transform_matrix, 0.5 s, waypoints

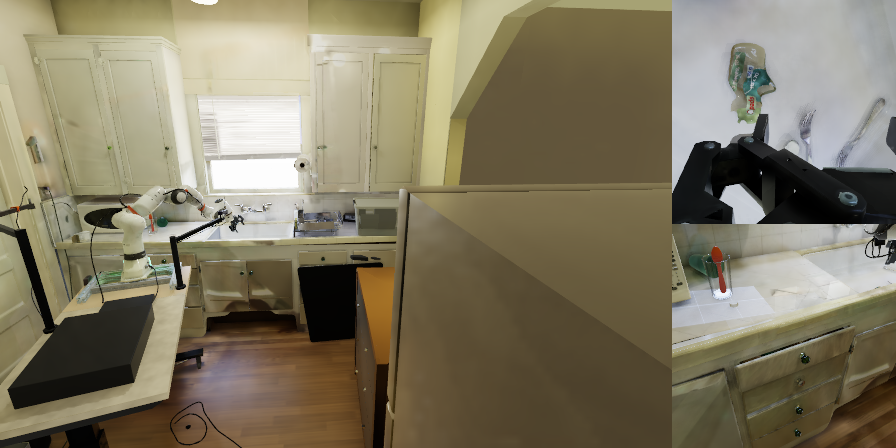R 523 -683 218, 32 -44 -84, 50 -67 55, 84. Camera -2189 -565 1070, 90 -33 -30, -35 -94 0
matrix: 0.806 0.497 0.322 0.523 0.592 -0.673 -0.444 -0.683 -0.004 0.548 -0.836 0.218; gripper: 0.084

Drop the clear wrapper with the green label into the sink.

matrix: 0.806 0.496 0.322 0.501 0.591 -0.678 -0.437 -0.648 0.002 0.542 -0.840 0.245
